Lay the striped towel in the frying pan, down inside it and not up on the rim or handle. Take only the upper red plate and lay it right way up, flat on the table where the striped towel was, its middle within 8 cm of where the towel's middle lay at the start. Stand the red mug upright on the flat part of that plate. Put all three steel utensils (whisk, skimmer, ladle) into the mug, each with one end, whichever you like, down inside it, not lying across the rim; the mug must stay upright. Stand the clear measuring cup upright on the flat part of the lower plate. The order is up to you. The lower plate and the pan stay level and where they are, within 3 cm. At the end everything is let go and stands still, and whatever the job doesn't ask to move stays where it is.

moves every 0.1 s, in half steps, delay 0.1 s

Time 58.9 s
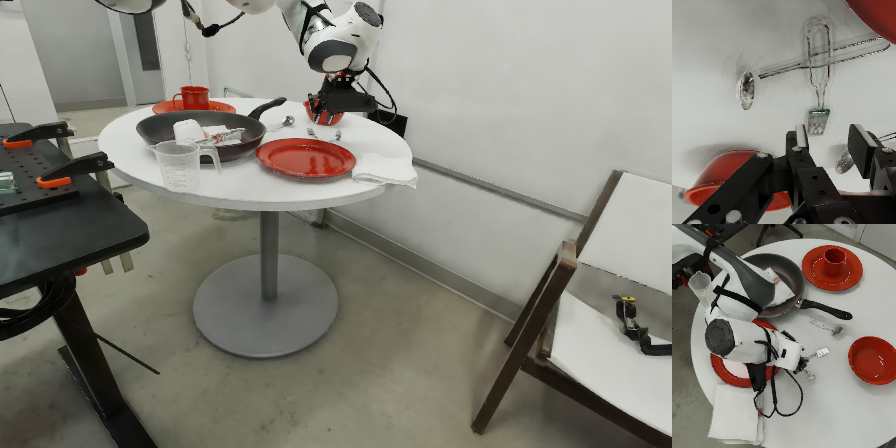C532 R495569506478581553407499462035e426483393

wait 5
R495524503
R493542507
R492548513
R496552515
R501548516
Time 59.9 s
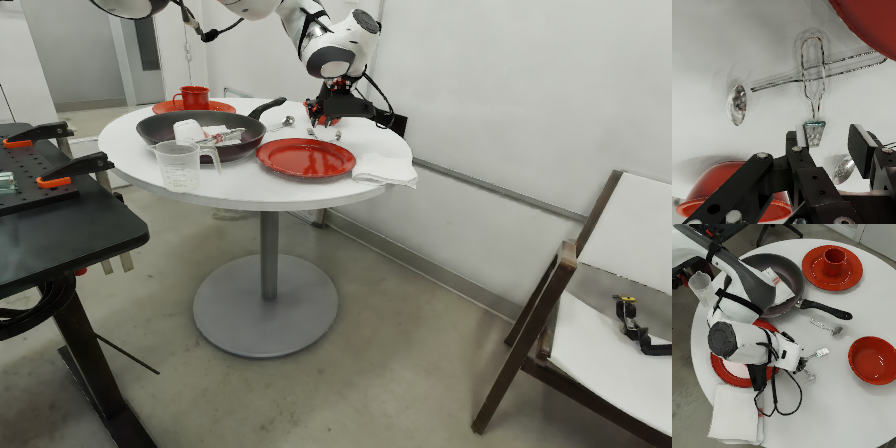C532 R494574505476582552408498462035e425485394

R506542513
R509530510e487520528
R508526509e486514526
R510520508
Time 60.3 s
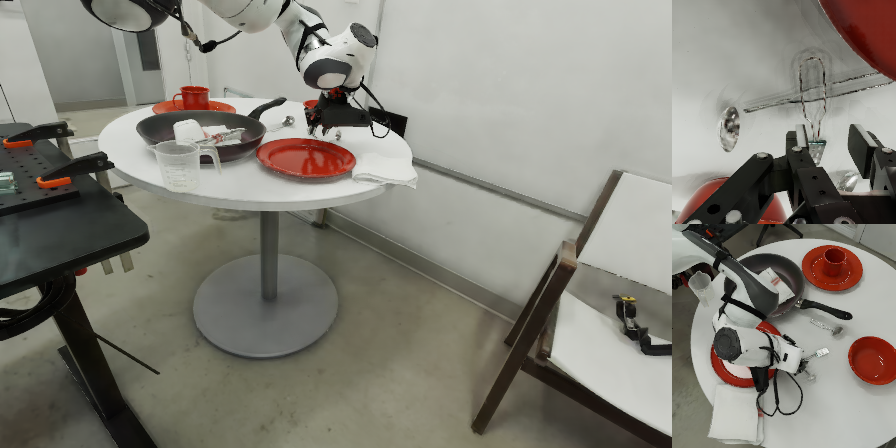C532 R493580506476581553408497462035e424488396

R510518508500500493500
R510516508500500493500
R507518507
R507518507
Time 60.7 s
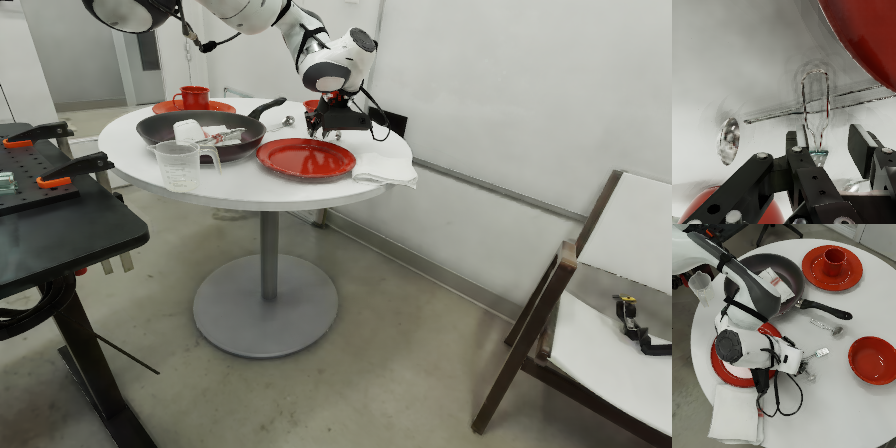C532 R493582506476582552408498461035e423489398

R508518509
R508518509
R507516510
R506512508
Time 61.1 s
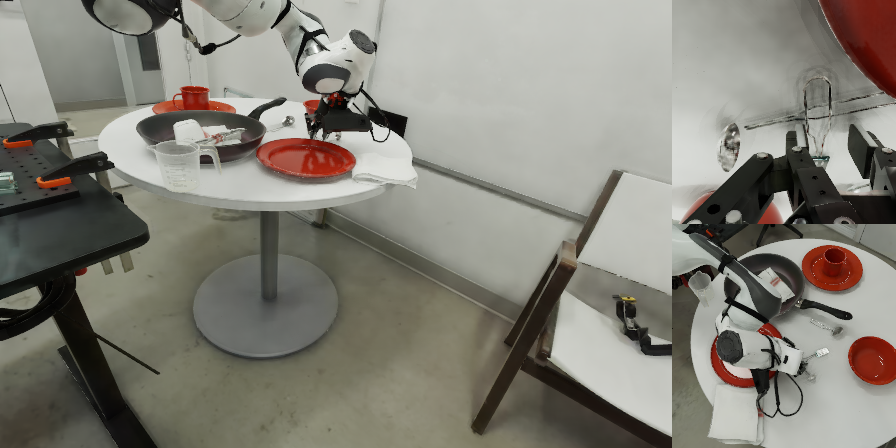C532 R493583506476582552408498461035e422490399

R506510508e491506516
R507508507e493504514
R507508507
R505506504
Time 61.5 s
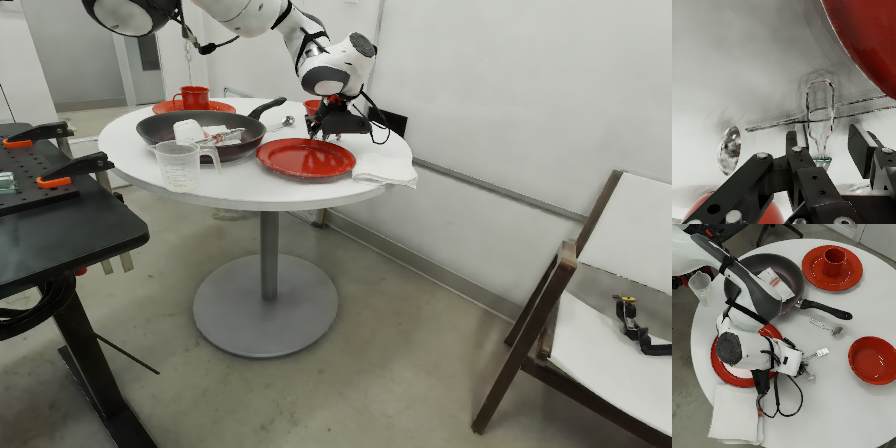C532 R494584507476581553408498461035e422491400

R503506501
R501506497500500500465
R499506496498500501465
R499506496498500501468
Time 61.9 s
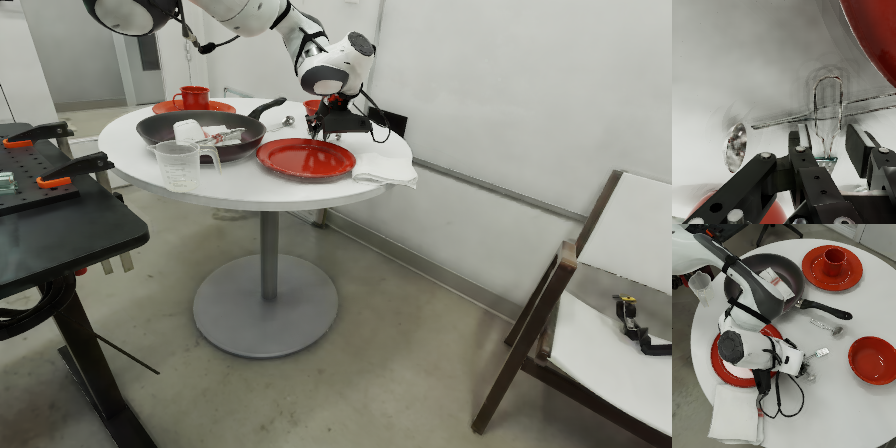C532 R494584508478582553408500462028e421491401

R498508497498500501477
R498508497498500501486
R497508495498500501487
R495508496498500501487
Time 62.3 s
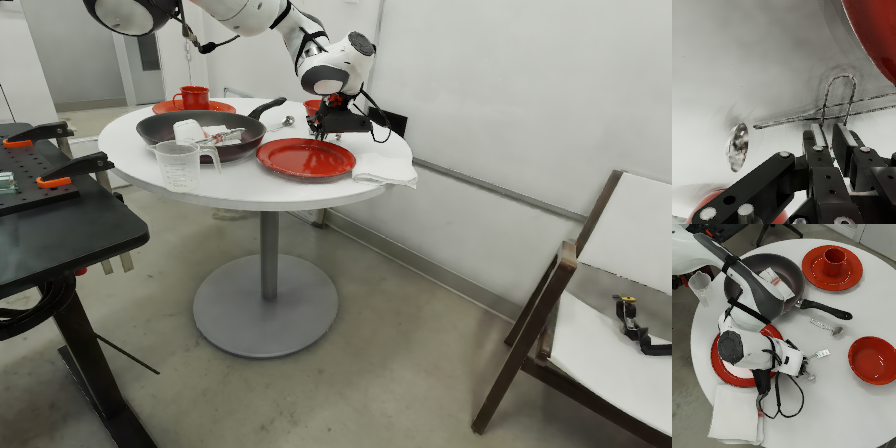C532 R495584508478582553407500462013e421491401

R495508496498500501487
R495508496
R495508496
R495508496
R495508496
R495508496
R495508496
R495508496
R495508496
R497508495
R495508496
R495508496
R495508496
R497508495
R495508496
R495508496
R495508496
R495508496
R497472495
R497438495
R493390497
R490348499498504504490
R468330502492514510490
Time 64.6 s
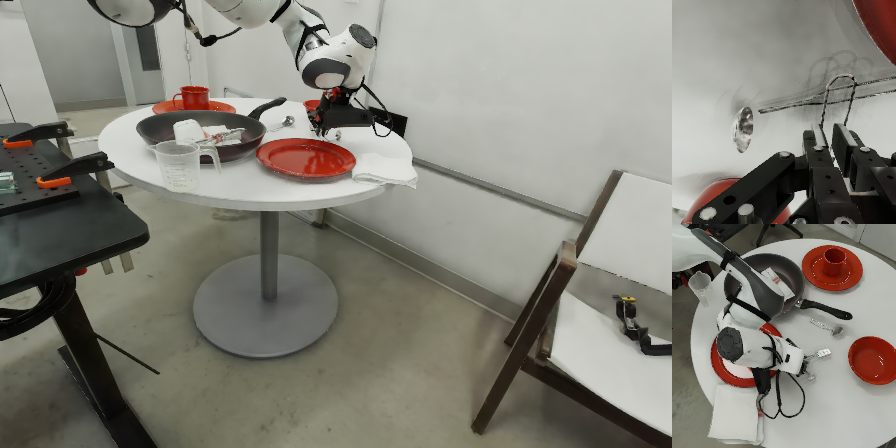C532 R496578508479582553408501462013e422486400

R441328506488524518490
R414358508481534522490
R397388509478540525490
R389424507475542524490
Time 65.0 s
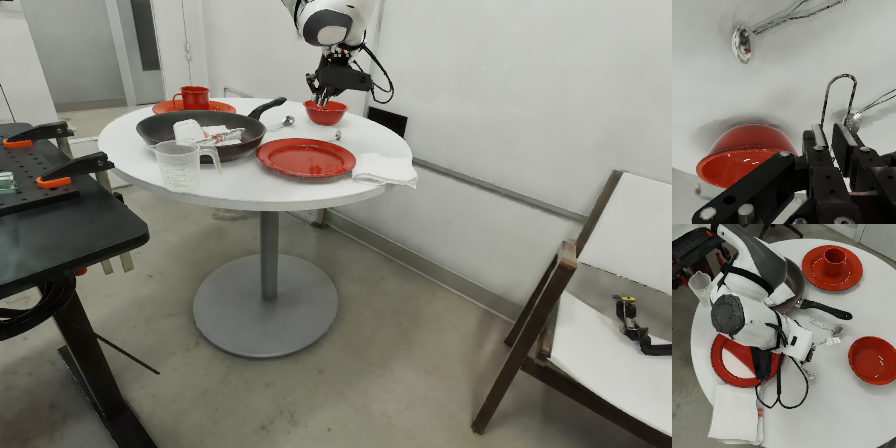C532 R491556511480583551404493473013e423468396

R389448503475544524490
R391462503474546522490
R394466507474546522490e454396514
R396464510473546521490e450402522
